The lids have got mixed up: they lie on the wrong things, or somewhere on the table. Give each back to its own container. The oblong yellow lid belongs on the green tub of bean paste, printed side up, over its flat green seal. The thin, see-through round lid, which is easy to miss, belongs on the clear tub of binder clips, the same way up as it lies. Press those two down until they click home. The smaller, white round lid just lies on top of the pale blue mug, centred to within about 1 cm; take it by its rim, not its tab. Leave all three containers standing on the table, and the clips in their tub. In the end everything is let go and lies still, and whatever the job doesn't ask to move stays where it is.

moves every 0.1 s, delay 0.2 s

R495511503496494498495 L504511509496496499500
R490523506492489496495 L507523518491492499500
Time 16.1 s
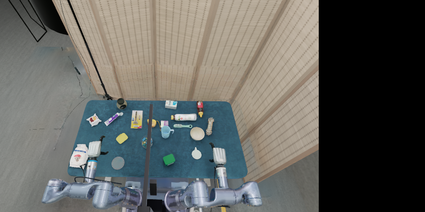C556 R588795350449575542501451587102e609726274 L403790362539576552478453585097e371729285

R492518505493491496500 L510518515493494497500
R492517505493491496491 L510516515494494497483
R491521506492489496491 L508522519492491498483
R491519505493490497500 L511519518493493497493
R492519505493490496500 L511520518492493497500
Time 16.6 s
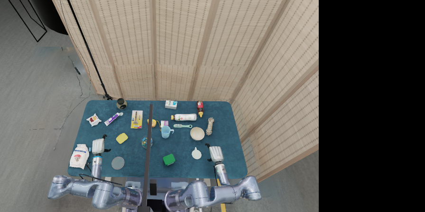C556 R584804353447581526485462591091e608725280 L405799369533582547467463587085e373734290

R490523506492489495500 L510525520491491498500
R492519505493490496500 L511520517493493497500
R491520504493490497500 L509521517493492497500
R491524505492489495500 L507525520491491498500
R491520504493490496500 L509521517493493498500
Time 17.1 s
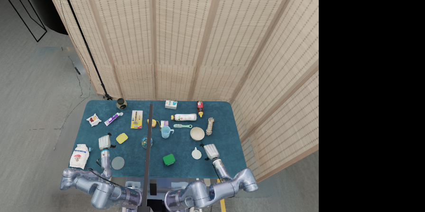C556 R580814356449586506467475591089e607725289 L410810378530587539454477586081e380743301

R493519504493490497500 L507521515493492498500
R493521504493490496500 L506524514492492499500
R493520504494490496500 L507522514493493498500
R495512501496494498500 L504513509496496499500
R498510501497495497500 L502511506497496499500
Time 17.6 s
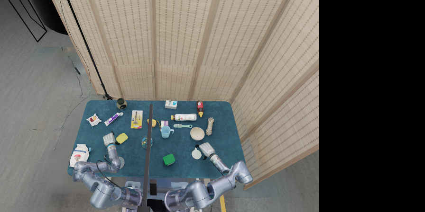C556 R576824358455588486451488586089e604726298 L413822386527591530442490581081e389750311

R497511501496495498500 L502513505496496500500
R497511501497495498500 L503513505496496499500
R498509500497496498500 L503510505497497499500
R498507500497497499500 L501508503498498500500
R498506501498497499500 L502507503498498500500
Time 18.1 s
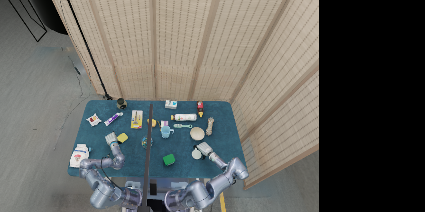C556 R575829359460589477444495582089e601728303 L415828389526593526436496577081e394753316

R498506500499497499500 L502507502498498500500
R499506500498497499500 L502506503498498499500
R499505500498498499500 L501506502
R499504501 L501504502499499500500
R499502500 L501502501
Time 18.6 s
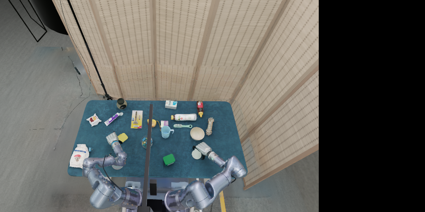C556 R575832359462588473440499580089e599730305 L415832390525594524434499575081e398754317

hold
hold
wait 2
R500504502 L501505502
R500508504 L502509503
R499508504 L503509502
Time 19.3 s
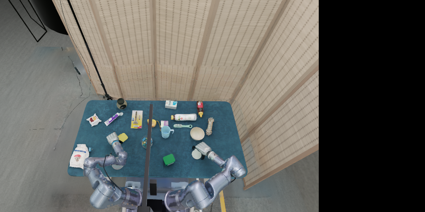C556 R574833359462588472440500580089e599731306 L415833391525594523433499574081e399755318

R499507503 L502508502
R499504502 L501505502
R499504501 L501505501
R499506501 L501506500
R499507500 L501507499
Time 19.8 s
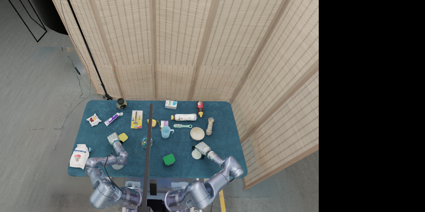C556 R575836361463588472440500580089e598734306 L416836392525594523433499574081e401757318

R499505499 L501506500
R500502499 L501503500
hold
hold
hold
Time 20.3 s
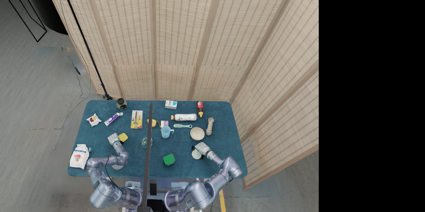C556 R574838361463588472439500579089e597736306 L416838392525594523433500574081e402758318

R500501499
R500502499
R500503500
R500503500
R500502500
R500502499
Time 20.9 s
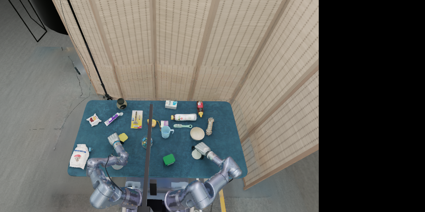C556 R574839361463588472439500580089e597737306 L416838392525594523433499574081e402758318

R500500500
hold
hold
hold
R500500500500500500464 L500500500500500500465
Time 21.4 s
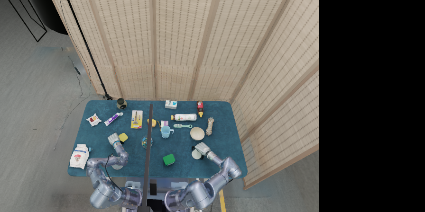C556 R574839361462588472439499580089e597737306 L416838392525594523433499574081e402758318

R500500500500500500464 L500500500500500500465
R501501500500500500485 L500500500500500500482
R501501500500500500485 L500500500500500500482
R500501500500500500485 L500500500500500500482
hold
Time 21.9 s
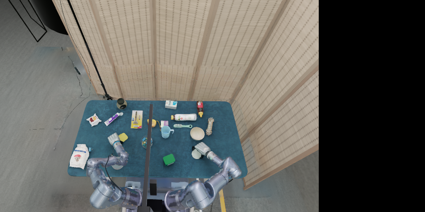C556 R574839361462588472439499579072e597737306 L416838392525594523433499574067e402758318

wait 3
R500496500 L500491500
R500491500 L500482500
R498485503 L507474497503502493490
R495483506 L516471493505505486490
R495488506 L510483494503504490490
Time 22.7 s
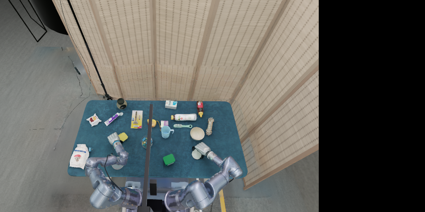C556 R574837360462588471439500579072e597735307 L417834391527593523434500575067e399756318

R491486508 L512484493504504490490
R485481511 L521481490506505485490
R478476518501501500490 L525478487506507483490
R477477519 L526479486506507483490
R474478519501502501490 L527481486506507484490
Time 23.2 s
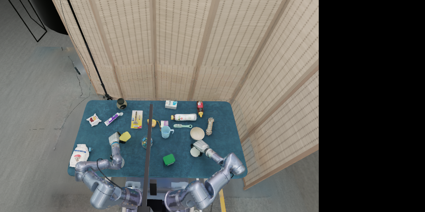C556 R569829364463588471439500579072e597727309 L427824387551582528442509581067e389751310

R474479520 L528483485505507484490
R483487512 L516491490503504490490
R483487514 L516492490503504491490
R479487516 L523488488505505486490
R481487515 L518492490503504490490
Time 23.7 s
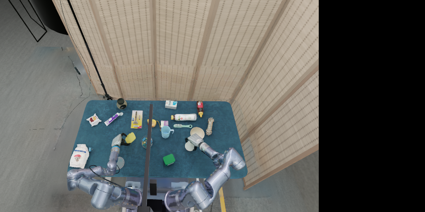C556 R559821371462588472441500581072e595718313 L439815381572563528453516587067e382750299

R482489513 L518494489503504491490
R478488516500502500490 L525489488505506486490
R480487515 L518494489503505490490
R481489514 L516495490503504491490
R478489517 L524491488505505486490
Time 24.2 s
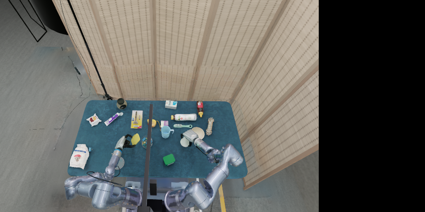C556 R549816379462589473441500581072e592715317 L450810375587543525465519592067e381753290

R479489514 L518495490504504491490
R480491513 L517497490504504492490
R476492516500501500490 L523492489505505487490
R478491514 L518497490503504492490
R479492513 L517498491504504492490
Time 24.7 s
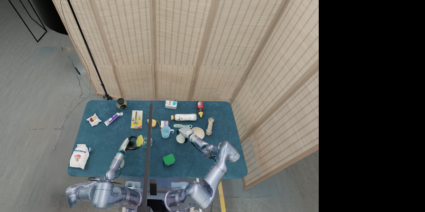C556 R541812385463589473442501582072e587712321 L460805370595522520476518595067e383759281

R476493517500502501490 L524493488505505486490
R479492514 L519500489503505493490
R480495513 L519499490504504493490
R476496518 L525494488506505486490
R479495514 L521498489504505492490
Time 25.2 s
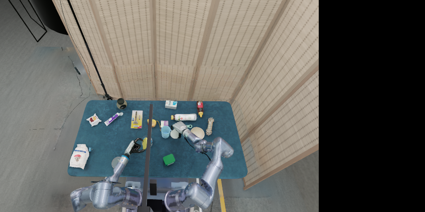C556 R530808392461588474443500582072e580711326 L470802365599501514486516598067e388765278

R482498512 L517500491504504494490
R483501513 L518496492504503490490
R480500513500501500490 L522498489504504491490
R489500508 L511500495502502495490
R491501506 L508501496502502497490
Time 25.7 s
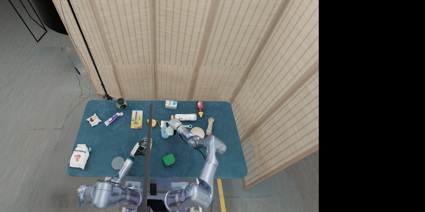C556 R521808399461588474444500583072e573713330 L481799359598481506496511599067e394770283

R492502507 L509500496502502496490
R489501507 L511500495502502495490
R491501506 L508500496502501496490
R493501505 L507501497502501497490
R495501505 L506501497501501498490e506502510
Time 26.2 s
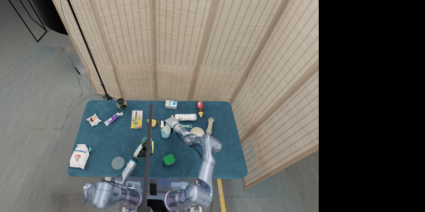C556 R516809402461588474444500583072e568714332 L486799357596472502501508600067e399773286

R494500505 L506501497501501498490e506502511
R494500505 L505500497501501497490
R494500504 L504501498501501498490
R497499503 L502501499
R498498502
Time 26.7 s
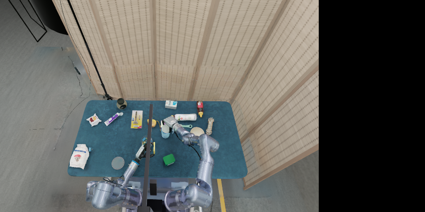C556 R514810404462589474444500583072e566715333 L489798355594467499503506600067e402774289

R499498502
R498498502
R498498502
R499499501
hold
hold
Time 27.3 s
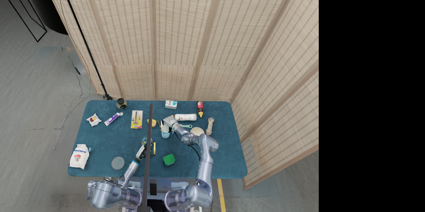C556 R513809404461588474444500583072e565715334 L489799355594467499503506600067e403775290

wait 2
R500504499
R501506499
R501508498501500500490
R502505499
R501506498
R502507499
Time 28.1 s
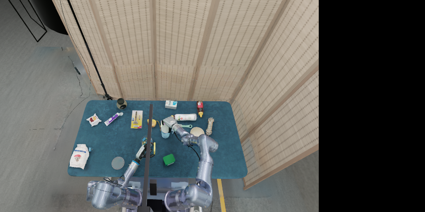C556 R513811404460588475444499583072e565717334 L489799355594467499503506600067e403775290

R502508499
R502505500500500500523
R500502499500500500523
R500502498500500499514
hold
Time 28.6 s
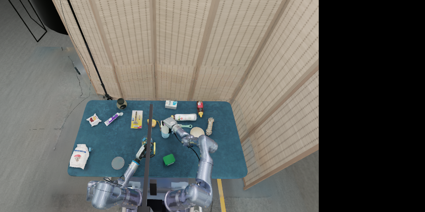C556 R513813404460588475445498583079e565719334 L489799355594467499503506600067e403775290

hold
hold
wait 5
R501491500
R501482500
R499479496497502508500
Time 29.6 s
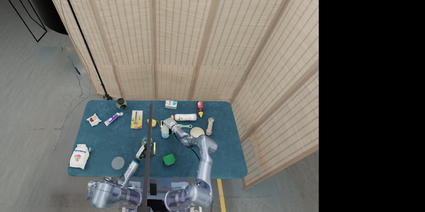C556 R513813403461589475444499583085e566719334 L489799355594467499503506600067e403775290

R497483488495505515500
R498488484494506517500
R495488483494506517500
R496488483495506517500
R496489482495506518500
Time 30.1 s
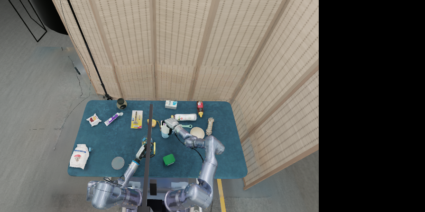C556 R511805398442577473451494587085e574717330 L489799355594467499503506600067e403775290

R496490482495506518493
R495491482494506517493
R494492481494506517500
R494493481495506518500
R495494480494506518500
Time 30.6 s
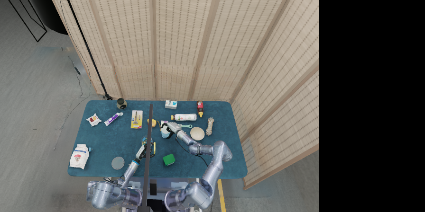C556 R509800389419553474463489592084e584723323 L489799355594467499503506600067e403775290

R495494480494506517500
R495493481495507518500
R494494480494507518500
R494495480494506518500
R494494480495506518500
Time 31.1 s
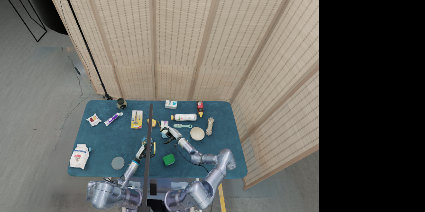C556 R505797379404522480477489597083e591733315 L489799355594467499503506600067e403775290

R495495480495506517500
R495495480494506517500
R495497479494507517500
R494497479494507518500
R495497480494506517500
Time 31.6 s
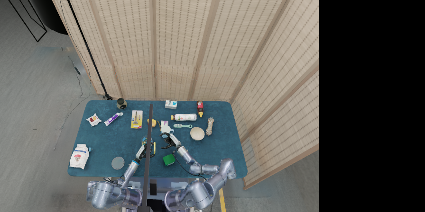C556 R502795369401489490491494599083e594745305 L489799355594467499503506600067e403775290

R496498484496505513500
R497499487497504510500
R498499493498502506500
R500500495498502505500
R500500495498502506500
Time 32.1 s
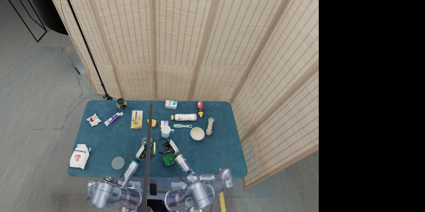C556 R499793360406466500500500600083e592756297 L489799355594467499503506600067e403775290

R498501492498502506500
R499500493499502505500
R499499494498502506500
R499500494498503506500
R499500495499502503500
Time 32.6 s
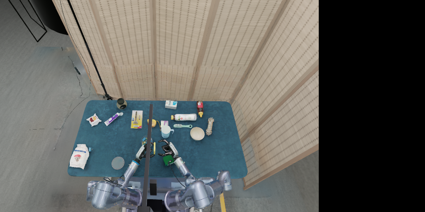C556 R498793357410457504502504600083e590759294 L489799355594467499503506600067e403775290

hold
hold
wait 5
R495500500
R491500500
R491499500
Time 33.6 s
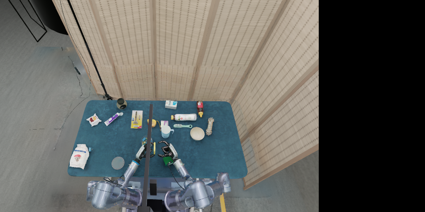C556 R498793356412454506504505600083e589761292 L489799355594467499503506600067e403775290

R492499501
R492499500
R492500500
R492500500
R492500500
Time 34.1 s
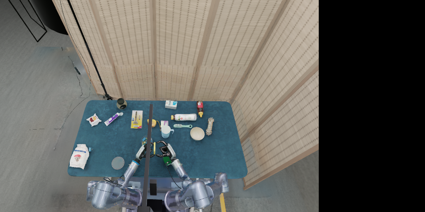C556 R494793356412454506505505600083e587763292 L489799355594467499503506600067e403775290

R494500500
R496500501500499501465
R498500501500499501465
R499499501500500500485
R499499500500500500485
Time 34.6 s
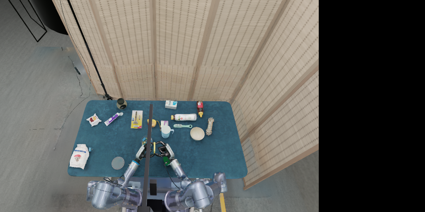C556 R492793356412453506504505600065e586765292 L489799355594467499503506600067e403775290

R500500500500500500485
R500500501
hold
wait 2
L501500499500500500519
L501500499500500500519
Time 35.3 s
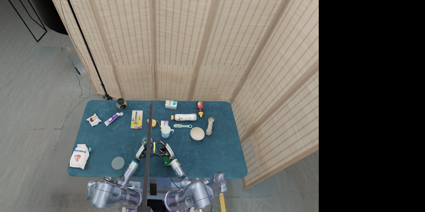C556 R492793356412453506504505600065e586765292 L489799355594466499503506600067e403775290

L501500499500500500513
hold
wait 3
L489500501
L479500501
R503503498501499495490 L475504500505503506500
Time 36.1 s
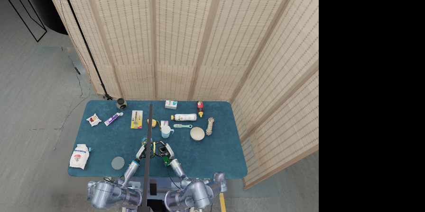C556 R492793356412453506504505600065e586764293 L489799355594466499503506600077e402774290

R507505497503497489490 L477508498510507512500
R510507497503497487490 L477510498512508515500
R509507497502497487490 L477509498512508515500
R509507496502497487490 L477508498512508514500
R509506496502496487490 L476508498512508514500
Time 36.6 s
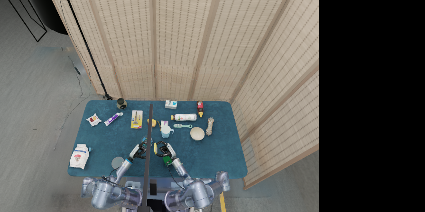C556 R495795355406467502501501600065e589760293 L478801354597481487512494599077e396769294

R509506496502496487490 L477509498511508515500
R509506496503497487490 L477508498511508515500
R509507496503497487490 L476508498512508514500
R509506497502497487490 L476508498512508514500
R509506497502497487490 L477508498512508515500
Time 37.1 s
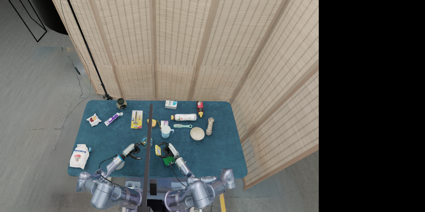C556 R499798353401491495495496600065e594753295 L467805353596509472529479593077e392762300

R509506496502497488490 L477508498512508515500
R509506496502497488490 L477508498511508514460
R509506497503497487490 L477508498511508514460
R509506497503497487490 L477508498511508514460
R510507497502497487490 L477508498511509514464
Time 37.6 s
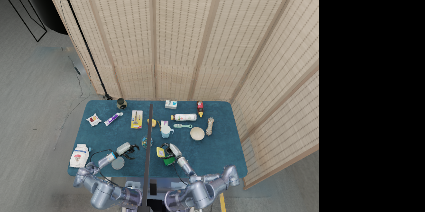C556 R504802352402515489488494599065e597746298 L456809352586537464548470582049e390757305

R509507497502497487490 L477509498512509514475
R509507497502497487490 L477509498512508514500
R509507497503497487490 L478509498511508514500
R509507497503497487490 L478509498511508514500
R508507497502498488490 L478509498511508514500
